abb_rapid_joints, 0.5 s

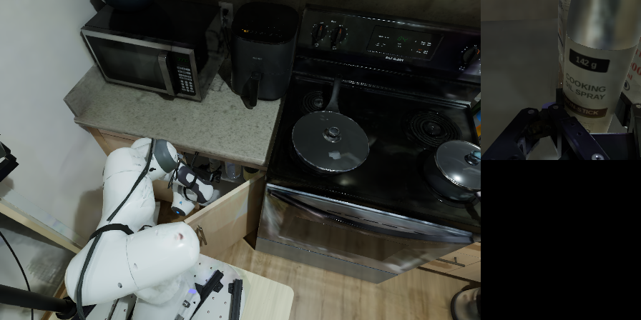R joints 38 95 -14 -81 -138 119 10, 624 125 -319, 95 -10 -29, -10 -99 1, 53. Camera -63 -241 892, 52 17 -83, 32 -95 0
MoveAbsJ [37.5,94.9,-14.3,-81.1,-138.2,119.0,9.7], vmax, fine, tool0;
g_MoveTo 53.2;

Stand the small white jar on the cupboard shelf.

MoveAbsJ [33.9,96.4,-12.5,-78.3,-144.0,118.2,8.8], vmax, fine, tool0;
g_MoveTo 13.4;
